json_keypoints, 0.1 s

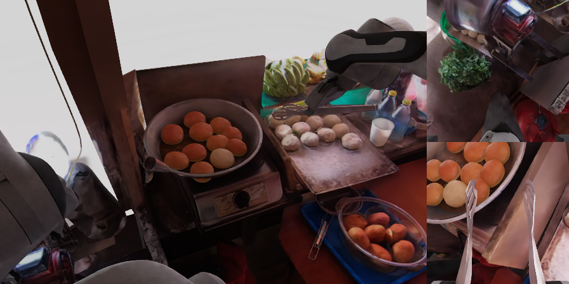R 536 -175 333, 6 44 -90, 59 -74 -32, 55. L 154 512 408, 0 -1 -100, 75 -66 0, 78. Camera -242 279 983, 72 -15 -67, -20 -98 0
{"right": {"points": [528.9, -227.6, 440.6, 513.7, -147.3, 345.0, 558.2, -203.0, 320.8]}, "left": {"points": [154.0, 512.7, 527.6, 190.9, 479.7, 407.8, 117.3, 544.3, 407.4]}}

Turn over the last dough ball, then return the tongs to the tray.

{"right": {"points": [558.7, -178.1, 456.6, 533.2, -108.8, 355.0, 584.3, -158.6, 335.2]}, "left": {"points": [154.0, 512.7, 527.6, 190.9, 479.8, 407.8, 117.2, 544.4, 407.4]}}
